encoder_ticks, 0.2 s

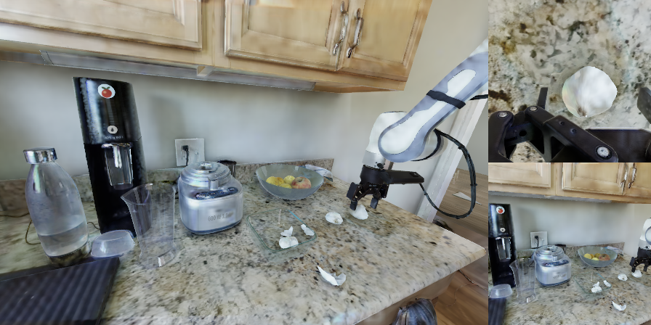R joints -14 26 11 -130 -4 157 9, 531 -28 43, 0 1 -100, 18 98 1, 88. Camera 187 621 389, 86 -39 -31, -40 -92 5
1884,2339,2170,566,2007,3829,2147,88

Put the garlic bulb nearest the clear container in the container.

1900,2379,2154,591,1993,3847,2156,88
